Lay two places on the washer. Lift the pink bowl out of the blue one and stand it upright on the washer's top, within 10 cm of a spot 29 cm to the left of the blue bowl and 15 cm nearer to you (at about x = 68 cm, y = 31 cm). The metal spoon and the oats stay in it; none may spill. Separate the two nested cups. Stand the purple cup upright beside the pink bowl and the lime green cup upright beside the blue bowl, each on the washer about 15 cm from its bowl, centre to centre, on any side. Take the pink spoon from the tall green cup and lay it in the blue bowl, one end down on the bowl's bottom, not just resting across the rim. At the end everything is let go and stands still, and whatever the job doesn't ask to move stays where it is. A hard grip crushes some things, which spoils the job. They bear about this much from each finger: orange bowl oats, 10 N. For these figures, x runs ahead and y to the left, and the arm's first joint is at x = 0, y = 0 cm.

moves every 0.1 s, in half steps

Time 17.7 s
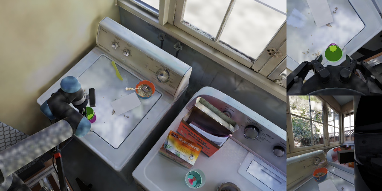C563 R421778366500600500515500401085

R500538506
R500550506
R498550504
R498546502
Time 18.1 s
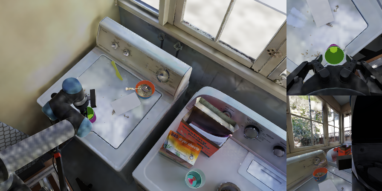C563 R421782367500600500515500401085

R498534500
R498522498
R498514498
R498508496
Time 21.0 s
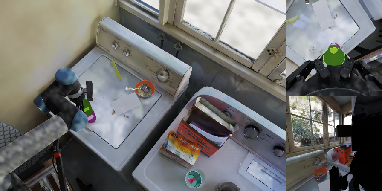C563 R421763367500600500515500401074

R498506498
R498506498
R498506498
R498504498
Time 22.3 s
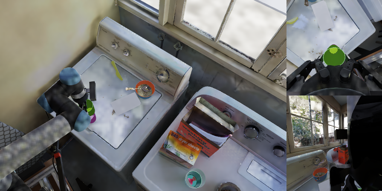C563 R424764367500600500515500401074

R661512528
R687526531
R703538533
R709552532
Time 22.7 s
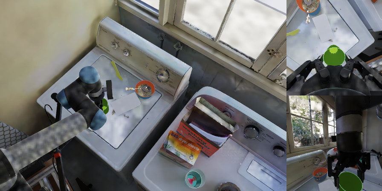C563 R446767371500600499515499401074

R711564532
R709572532
R705576533
R681576527
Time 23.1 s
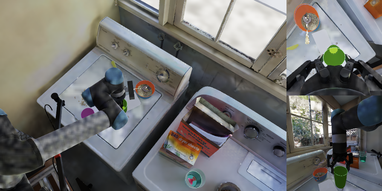C563 R467774374500600499515499401074

R655576524
R610574517
R572570510
R542558507
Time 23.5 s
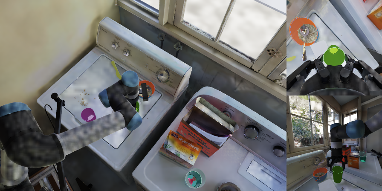C563 R484785377500600499515500401074

R524546503
R516530502
R510518502
R506510500
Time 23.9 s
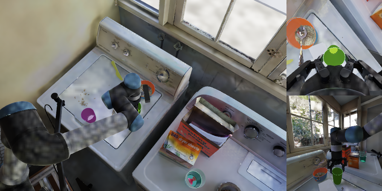C563 R486789378500600500515500401074

R504506500
R504504500
R504502498
R504502498500500500514
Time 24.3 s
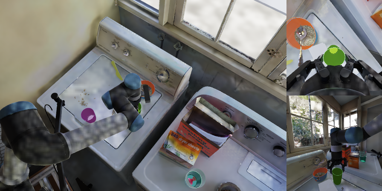C563 R487789378500600500515500401074

R502502498500500500511
R502502500500500500511
R500500500500500500511
R500500500500500500511
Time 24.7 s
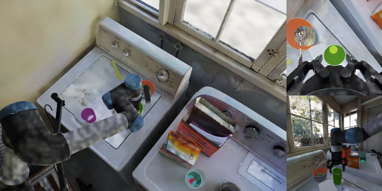C563 R487790377500600500515500401085

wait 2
R500490500
R500480500
R500454504
R502428508
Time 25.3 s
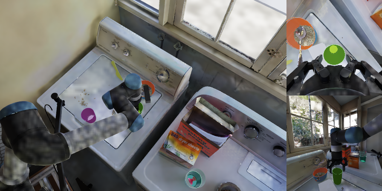C563 R487789377500600499515499401085

R511422528
R517426548502500500500
R530452583504500502500
R539478613506500504500
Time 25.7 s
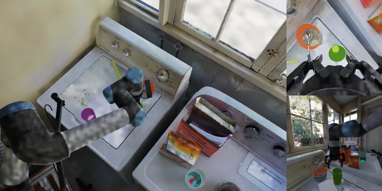C563 R488782381499600500515500401085

R550504641506500506500
R556522661506500508500
R554528655504500506494
R548530645504500506494
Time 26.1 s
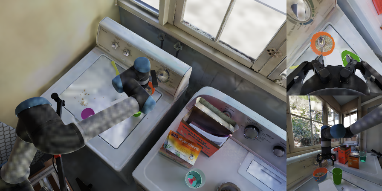C563 R496783400497600502515503401085

R537524615504500504484
R526518587502500504484
R516512558502500502488
R509506536500500502490
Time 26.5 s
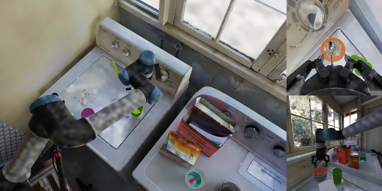C563 R500786411495600503515504401071

R503502520
R500500512
R498498506
R498498504
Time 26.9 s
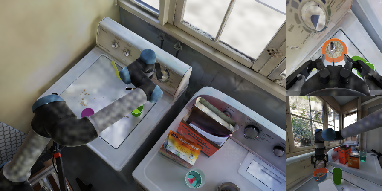C563 R500786412495600503515504401069

R498498504
hold
hold
hold
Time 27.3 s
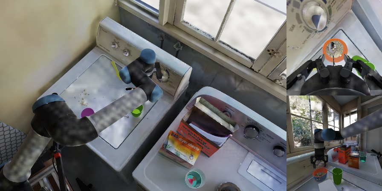C563 R500786413495600503515504401069

R502512500
R504524502
R506546502
R506564502
R504574500
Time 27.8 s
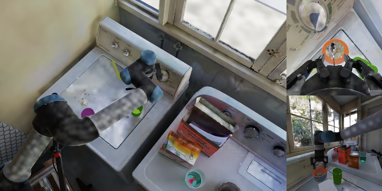C563 R500790413495600503515504401069

R502578500
R502568498
R500558498
R500540498
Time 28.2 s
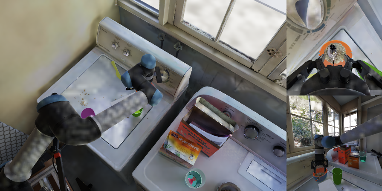C563 R501798414495600503515504401069

R500528498
R500518498
R500512496
R500508496
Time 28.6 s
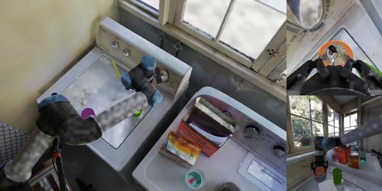C563 R501800414495600503515504401069

R500506496
R500504498
hold
R500500498500500500516
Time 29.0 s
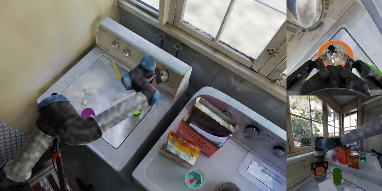C563 R500800414495600503515504401069

R500498498500500500516
R500490498500500500516
R502478500502500500516
R502456500502500500513
